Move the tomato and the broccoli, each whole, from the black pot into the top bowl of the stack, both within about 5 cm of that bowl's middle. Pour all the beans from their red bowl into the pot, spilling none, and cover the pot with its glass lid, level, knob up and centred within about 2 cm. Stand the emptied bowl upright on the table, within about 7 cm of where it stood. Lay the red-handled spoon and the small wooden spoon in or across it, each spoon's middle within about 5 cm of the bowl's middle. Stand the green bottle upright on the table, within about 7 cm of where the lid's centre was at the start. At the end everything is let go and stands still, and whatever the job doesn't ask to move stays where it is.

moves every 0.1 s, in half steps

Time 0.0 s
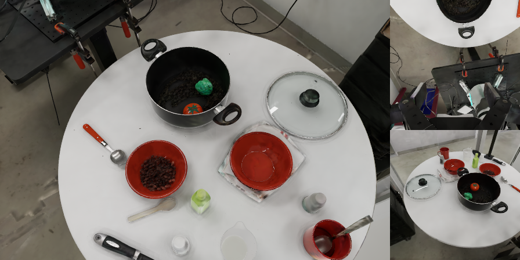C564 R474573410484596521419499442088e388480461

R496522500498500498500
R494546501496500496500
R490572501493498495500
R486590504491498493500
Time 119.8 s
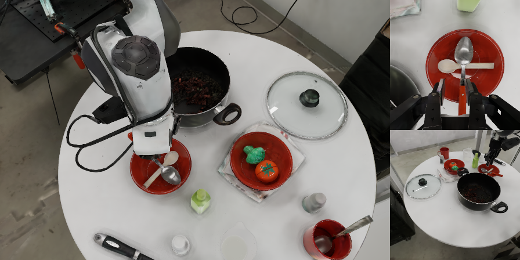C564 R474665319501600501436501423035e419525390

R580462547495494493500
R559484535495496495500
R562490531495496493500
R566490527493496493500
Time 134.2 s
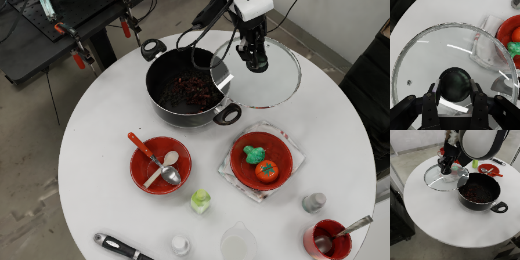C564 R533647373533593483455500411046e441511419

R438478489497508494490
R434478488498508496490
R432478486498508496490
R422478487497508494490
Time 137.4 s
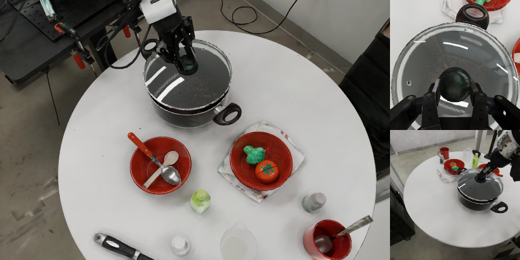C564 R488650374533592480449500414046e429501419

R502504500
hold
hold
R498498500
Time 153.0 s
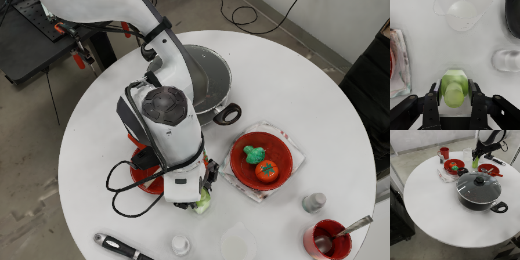C564 R497676290517597483428500431039e424557383

R500500500500500500460
R500500500500502500464
R500500500500502500464
R500500500500502500464
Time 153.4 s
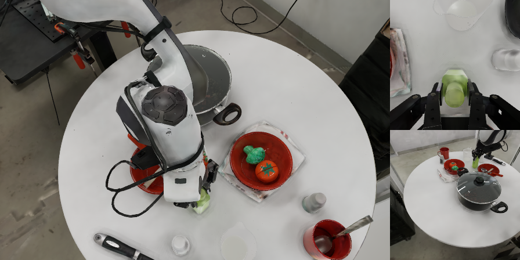C564 R496676290516597483428500431036e424556383

hold
hold
hold
hold
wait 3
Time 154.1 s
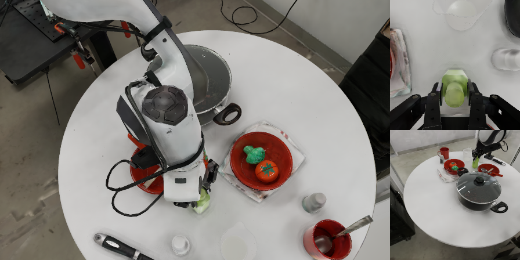C564 R496676290516597483427500432036e425556383

hold
R502476500
R502454500
R518420518500496500490
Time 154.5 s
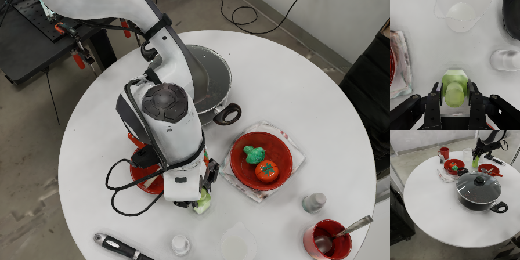C564 R497673290517597482427500432036e425554384

R535394538500494500490
R558390570502490500490
R576394596504486502490
R576420602504486502490
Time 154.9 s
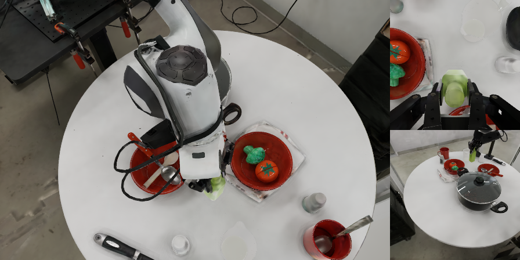C564 R506658297518597482430500428036e427542387

R568442597504488502490
R558458586502488502490
R539474560502492500490
R541482556502492500490
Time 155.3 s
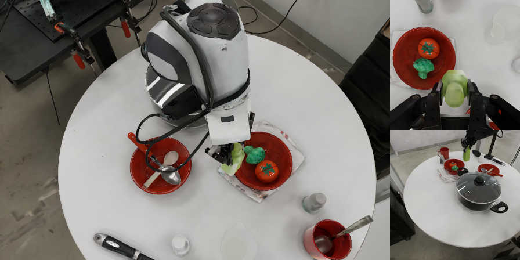C564 R516651309518597484434500425036e430534392

R549484557502492500490
R560484565500490500490
R553486554500492500490
R557490556500490500490
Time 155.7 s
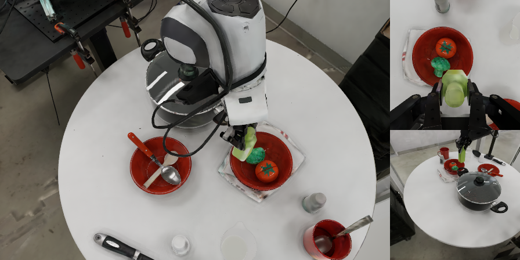C564 R524650318518597485436500423036e433532395

R557492556500490500490
R562494561500490500490
R552496550500492500490
R555496554498490500490
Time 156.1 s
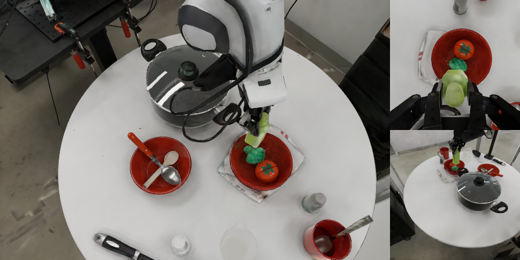C564 R532649326519597486439501421036e437531398

R557496556498490500490
R564496561498490500490
R554496548498492500490
R556496548498490500490
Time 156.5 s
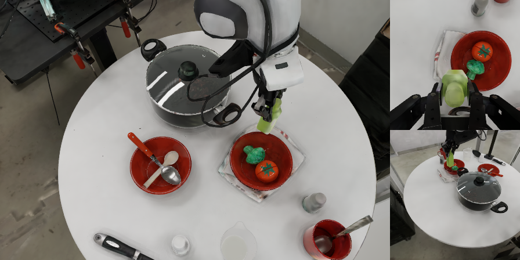C564 R540649336520597487442501418036e441531401

R560498547498490500490
R567498553498490500490
R559498541496492500490
R565506543496490500490
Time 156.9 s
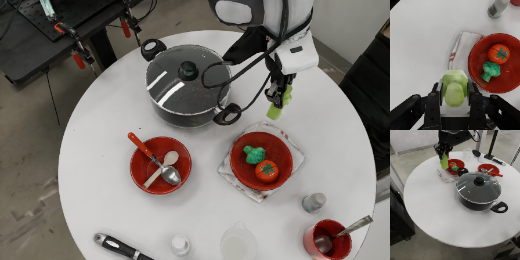C564 R547649345520597488445501416036e444531404

R567514542496490500490
R574520546498490500490
R566522533498492500490
R568532532496492500490
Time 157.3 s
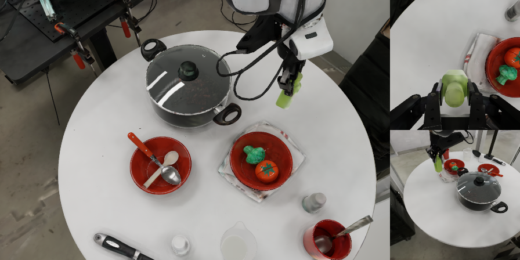C564 R555650354520597489449501414036e448533408

R572542532496490498490
R577550537496490498490
R566544527496492498490
R566550527496492498490
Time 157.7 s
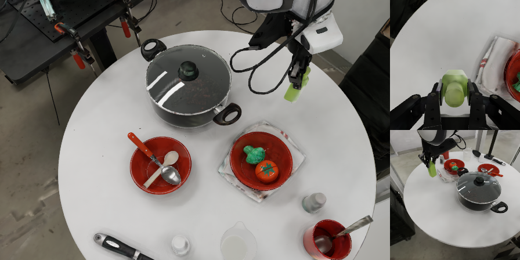C564 R562654362521597490453501412036e452539410

R567556524496492498490
R572562528496490498490
R563554519496492498490
R554560512496494498490
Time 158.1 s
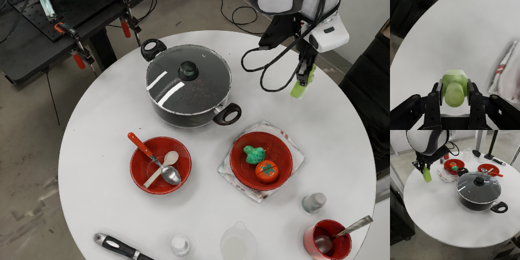C564 R569661369521597492456502410036e457547413

R544560501496494498490
R538560496496496498490
R533556492496496496490
R531550492496494496490
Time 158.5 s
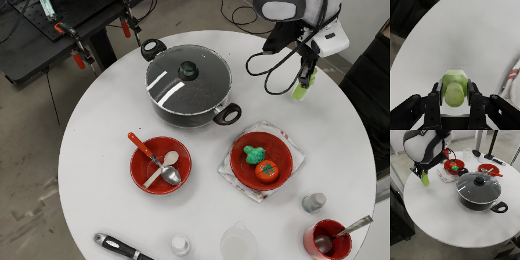C564 R573668372521597492456502410036e459555415

R527538489494494499490
R522532485494496499490
R518528484494496499490
R514530482496496498490
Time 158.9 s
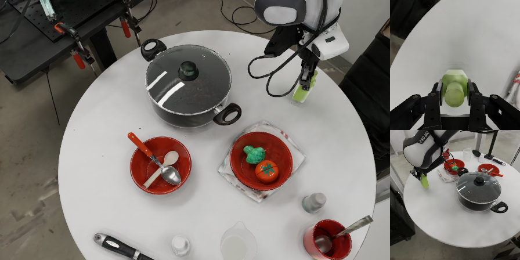C564 R574671373521597491457501410036e460559416

R512532482
R510532483
R510530483496496498490
R510524485496496498490
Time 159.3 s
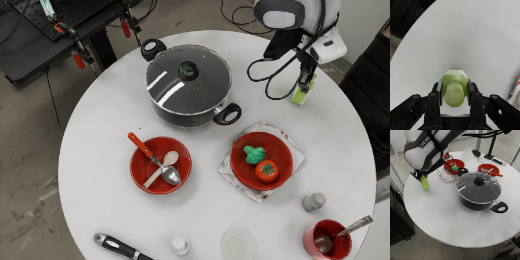C564 R574674372521597491456501410036e460562416

R510518485496496498490
R510514485496494498490
R508512485496494498490
R508512485496496498490
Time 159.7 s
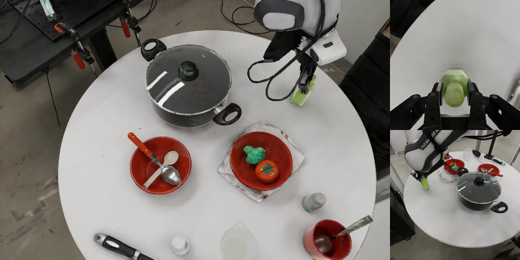C564 R574675372521597491457501410036e460564417

R508508485
R513500486
R511496489
R509496493
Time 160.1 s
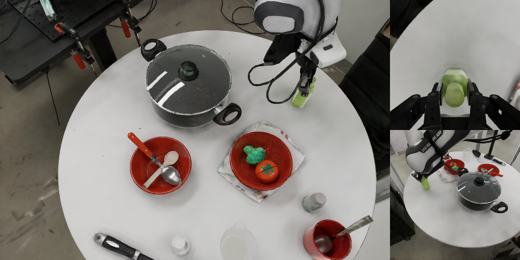C564 R575676371521597490458500409036e460566417

R505496495
R504496498
R502496500
R502496502
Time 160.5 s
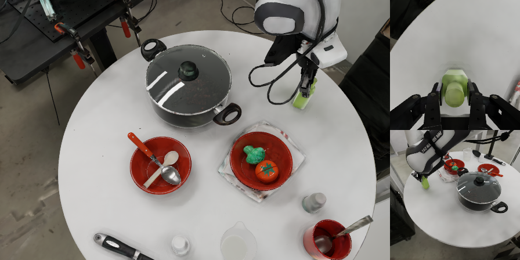C564 R576676370522597489458499409036e460567417

R500496502
R500496502
R500496500
R500496498
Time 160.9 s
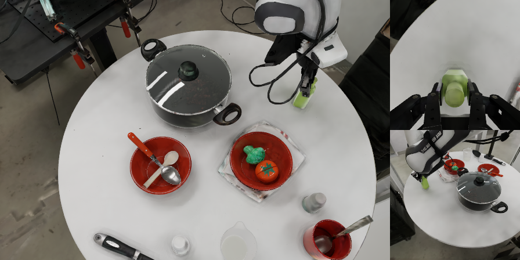C564 R576676370522597490458500409036e460567417

R498496498
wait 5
R498498502500498500540
R498498502500498500540
R498498502500500500540
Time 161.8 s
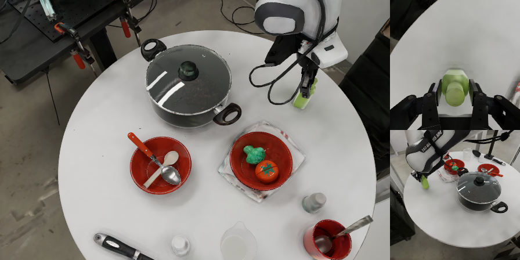C564 R576676370522597490458500409049e460567417

R498498500500500500540
R498500500500500500534
R498500500500500500526
R498500502500500500517
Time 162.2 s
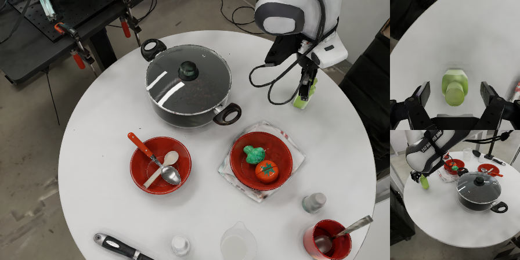C564 R576676370522597490458500409083e460567417

R498500502500500500509
hold
hold
hold
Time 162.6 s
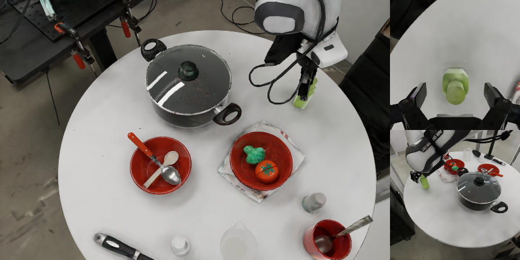C564 R576676371522597490459500409088e460567417

hold
hold
hold
hold
hold
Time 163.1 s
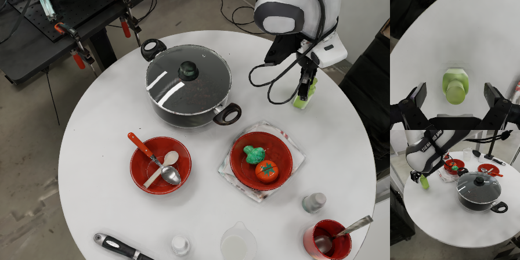C564 R576676371522597490459500409088e460566416

hold
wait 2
R496482500
R492462503
R478428503
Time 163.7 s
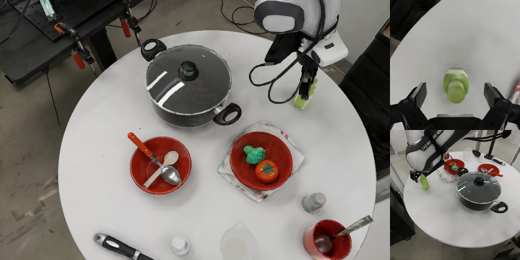C564 R576674371523597490459500409088e460563416

R464402504
R437390493
R412390484
R396412476503502506500
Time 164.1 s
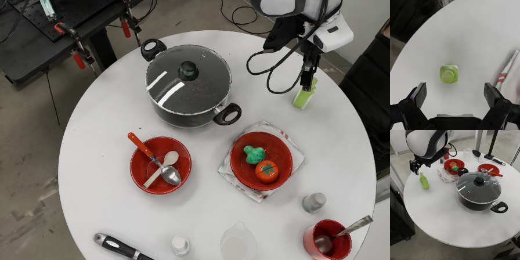C564 R571659367524597489459500409088e456547413

R390432473
R401450479
R429468492
R443474499
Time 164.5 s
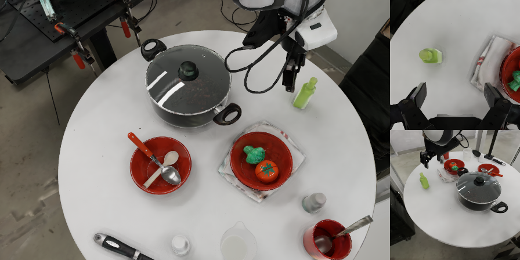C564 R557652361522597489456500410088e449533409

R458476501
R466476498
R471476495
R477478495
